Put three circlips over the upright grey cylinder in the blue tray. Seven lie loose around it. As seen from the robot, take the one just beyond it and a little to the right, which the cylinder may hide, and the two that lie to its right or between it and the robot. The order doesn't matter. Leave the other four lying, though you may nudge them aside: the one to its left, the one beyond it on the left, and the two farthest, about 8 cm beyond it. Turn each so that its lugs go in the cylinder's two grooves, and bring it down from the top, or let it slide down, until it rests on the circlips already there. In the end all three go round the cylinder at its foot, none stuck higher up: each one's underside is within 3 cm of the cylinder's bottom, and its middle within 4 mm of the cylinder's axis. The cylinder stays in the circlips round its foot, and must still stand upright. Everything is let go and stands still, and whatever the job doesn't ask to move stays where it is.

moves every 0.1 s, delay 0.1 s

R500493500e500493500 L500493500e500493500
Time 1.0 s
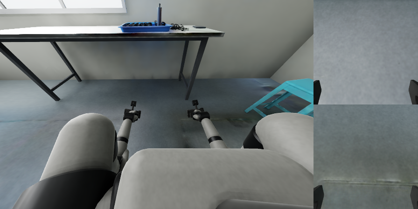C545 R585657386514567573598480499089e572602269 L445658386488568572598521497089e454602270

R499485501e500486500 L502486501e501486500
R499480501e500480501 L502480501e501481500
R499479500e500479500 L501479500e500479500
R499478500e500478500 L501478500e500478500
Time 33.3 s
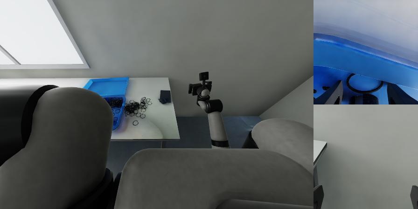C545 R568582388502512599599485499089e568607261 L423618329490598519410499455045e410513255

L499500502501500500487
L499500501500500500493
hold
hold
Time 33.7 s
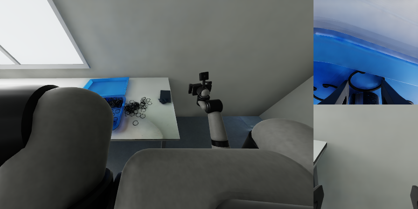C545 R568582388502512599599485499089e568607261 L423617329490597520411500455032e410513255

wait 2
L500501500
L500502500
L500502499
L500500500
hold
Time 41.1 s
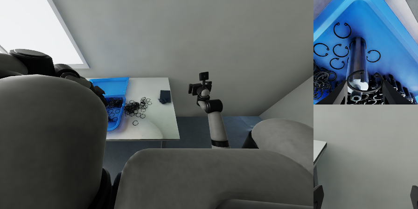C545 R568582388502512599599485499089e568607261 L424581330489599504439496420035e415501246

L493495512494490495500
L493500509495492496500
L498501505497496497500
L498500504498497497500
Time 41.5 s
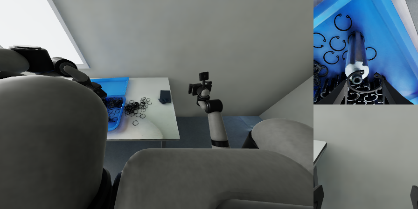C545 R568582388502512599599485499089e568607261 L420580335495600494451493413035e412505252

L498500504498497497500
L496501504498496497500
L498502504497497497500
L496502504497496497500
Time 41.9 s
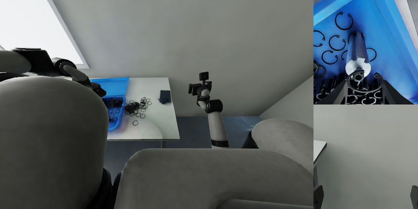C545 R568582388502512599599485499089e568607261 L418581336499600491455491411035e411507254

L497501504498496497500
L499500502
L501498501
L502497501
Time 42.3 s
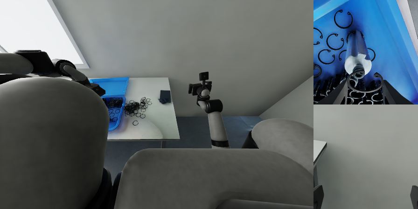C545 R568582388502512599599485499089e568607261 L417582337501599489458490410035e411509256

L502497501
L502497501
L502497501
L501497501
L501498501
L501498500
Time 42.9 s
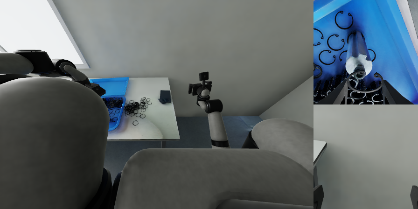C545 R568582388502512599599485499089e568607261 L417582337502599489458490410035e411509256

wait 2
L501501501
L502504502
L502507503
L502507503
L501509501
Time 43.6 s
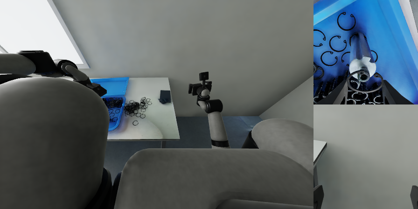C545 R568582388502512599599485499089e568607261 L418583338502599489458490410035e411510256

L499509501
L499507501
L499507500
L499507501
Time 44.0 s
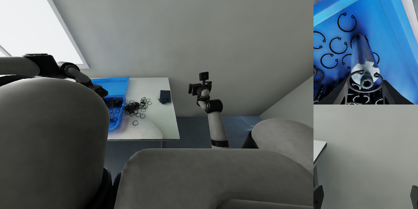C545 R568582388502512599599485499089e568607261 L418585338502599489458491410035e410511257

L500506499
L501504497
L502502497
L503502497
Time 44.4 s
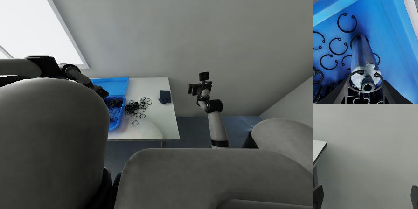C545 R568582388502512599599485499089e568607261 L419587338502599489458490410035e410511257

L503503498
L501503498
L501504498
L501505499
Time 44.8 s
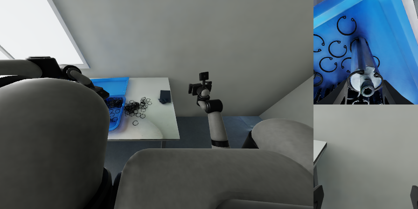C545 R568582388502512599599485499089e568607261 L419588337502599489458491410035e410511257

L500506500
L499507500
L499507500
L500507501
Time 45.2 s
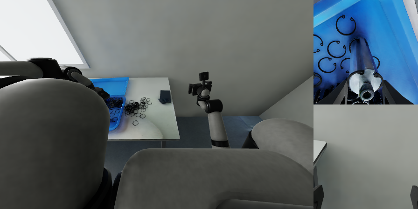C545 R568582388502512599599485499089e568607261 L419589337502599489458491410035e410511257

L500506501
L499504500
L499503500500500500511
L499502500500500500511
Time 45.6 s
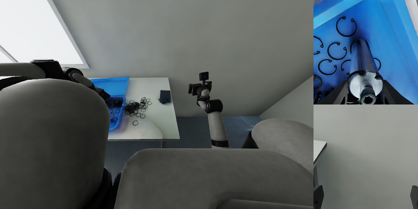C545 R568582388502512599599485499089e568607261 L419590337502599489458491410037e410512258

L499502500500500500507
L499502500
hold
hold
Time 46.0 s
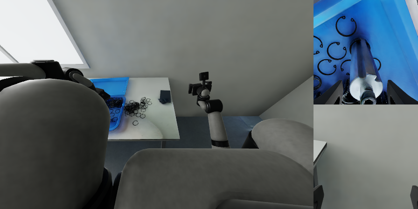C545 R568582388502512599599485499089e568607261 L419590337502599489458490410044e410511257

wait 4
L510494496502494502500
L521488493505488504500
L529488494507488507500
L527492498509488510500
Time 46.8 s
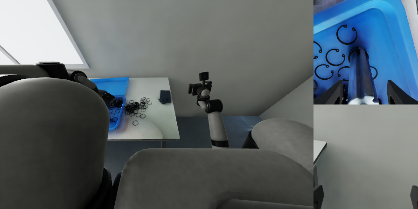C545 R568582388502512599599485499089e568607261 L426590335498600494471493404044e411510255

L520510501508489510500
L515523503506489509500
L506532506504487506500
L508533505501489502500
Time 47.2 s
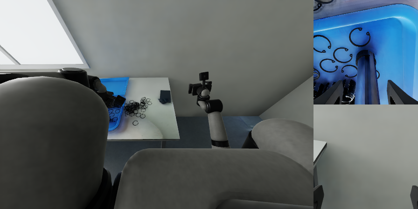C545 R568582388502512599599485499089e568607261 L430597337484599502490501400044e411512257

L505527505500491501500
L502521504500495500500
L498518501
L497515500500498500500
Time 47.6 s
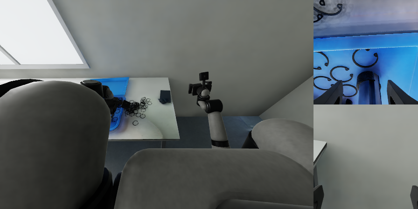C545 R568582388502512599599485499089e568607261 L432606338484599501498501400044e409519262

L498512500
L499509501500498500500
L498507500
L499506500e503499504
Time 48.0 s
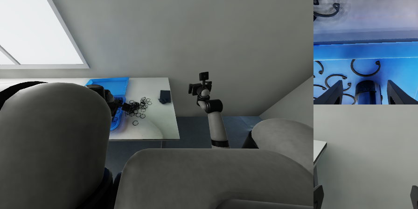C545 R568582388502512599599485499089e568607261 L431611339484599501500501400044e409522263

L498506500e503498504
L499501506
L501496510503500500500
L501498504
